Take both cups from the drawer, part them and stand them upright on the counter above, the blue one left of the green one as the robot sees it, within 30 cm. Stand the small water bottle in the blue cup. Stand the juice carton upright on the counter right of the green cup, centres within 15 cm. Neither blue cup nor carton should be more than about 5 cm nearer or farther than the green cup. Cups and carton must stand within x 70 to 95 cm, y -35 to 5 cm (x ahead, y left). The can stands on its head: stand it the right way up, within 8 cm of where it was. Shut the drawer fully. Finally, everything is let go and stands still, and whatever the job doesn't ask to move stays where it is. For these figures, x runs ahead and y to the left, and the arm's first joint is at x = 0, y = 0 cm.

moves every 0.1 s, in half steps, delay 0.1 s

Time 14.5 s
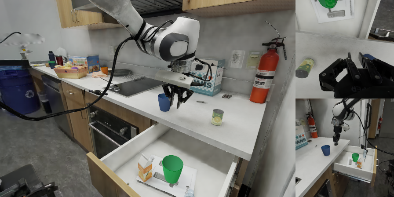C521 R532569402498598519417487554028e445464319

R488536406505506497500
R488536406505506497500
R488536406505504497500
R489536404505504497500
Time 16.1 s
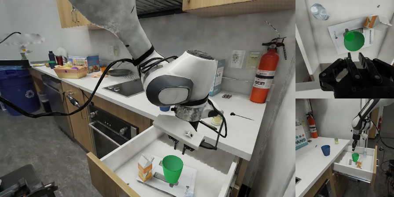C521 R530592357499598520423486562028e445458307

R500504467504504495500
R500504467504504495500
R501504470
R500502472
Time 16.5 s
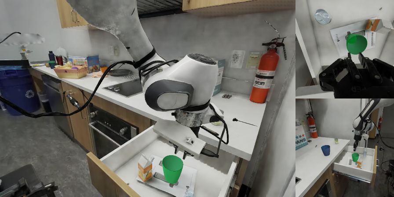C521 R530594354499598521424486563028e445458306

R500502472
R501502473
R500500477
R501498483
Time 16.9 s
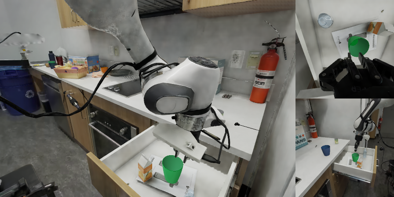C521 R530595351499598521424486563028e445458305

R502496488
R500494490
R502494491
R499494492
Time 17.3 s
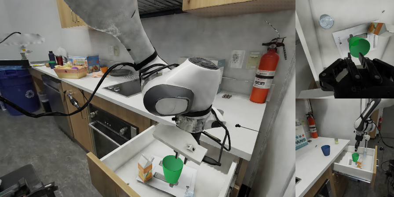C521 R530595351500598521424486563028e445458305

R499496492
R499496494
hold
hold
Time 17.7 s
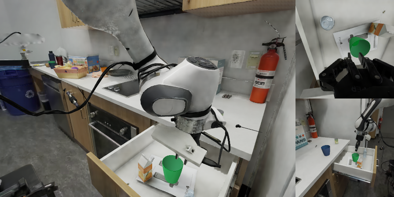C521 R530594349501598522424487563028e445457305

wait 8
R503522502
R505538504
R506548505
R506552505
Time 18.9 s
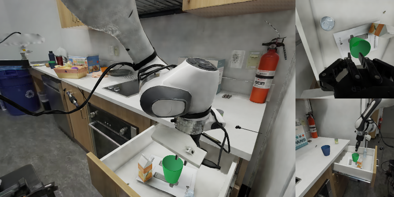C521 R530596349501598522424487563028e445457305

R507548508
R508540512
R510532513
R512528514
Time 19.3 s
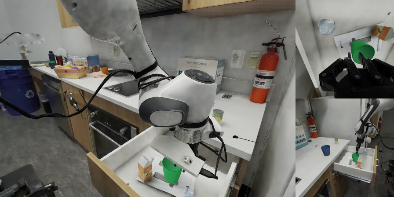C521 R529602348501598521424487564028e448460306

R513526513
R513526513
R513524513
R513518513
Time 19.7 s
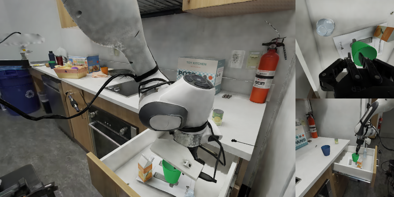C521 R529605348501598521424487564028e450461307

R513514513
R513510513
R511506512
R511506512
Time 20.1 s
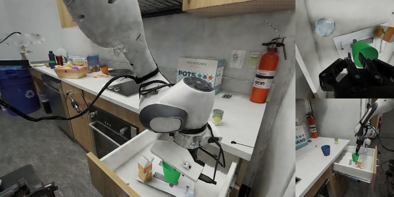C521 R529606348501598521424487563028e451462307

R511506512
R510506510
R508506506
R503504502
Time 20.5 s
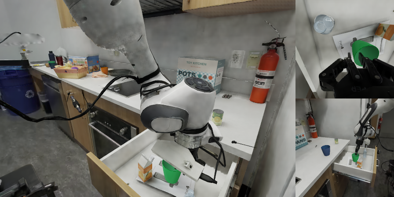C521 R530607350501598522424487563028e451463307

hold
hold
hold
hold
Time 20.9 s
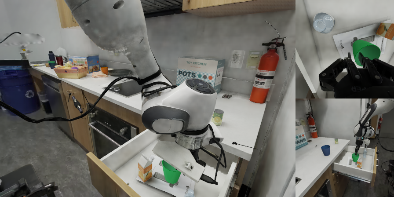C521 R531607350501598522424487563028e452464307

R498498499500500500472
R498498499500500500472
R498498499500500500474
R498496499500500500484
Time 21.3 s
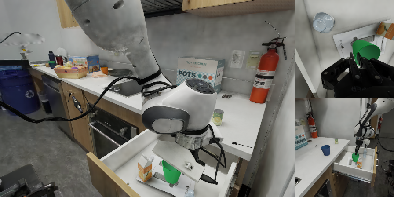C521 R531607350501598522424487563012e452464307

R498496499500500500493
hold
R500456510
R499416520
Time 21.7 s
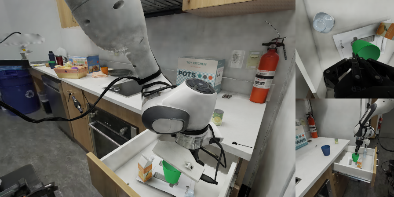C521 R531607350501598522424487563003e451463307

R501378544
R496356563
R491348572495502503497
R490354574493502505498
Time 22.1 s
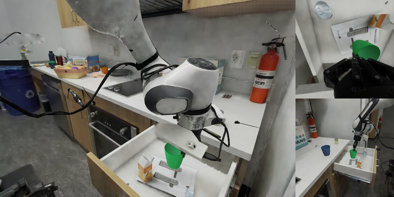C521 R533592357503597524423487562003e446458306

R493362571493504505498
R495368567493504505498
R502374565493504505498
R505380568492504504497
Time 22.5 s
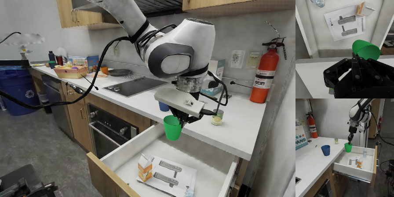C521 R533570371503597525423486562003e438453306

R512404566492504504498
R516426564492504504498
R523456564492504504498
R532476569489504504497
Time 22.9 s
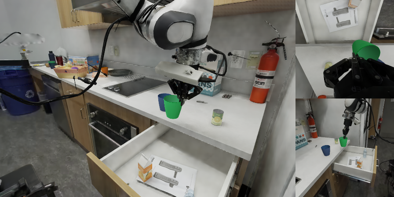C521 R534554382502597526422485561003e436452307

R542500576489504504498
R548516581489504504498
R552530582490506503498
R555538582490506503498
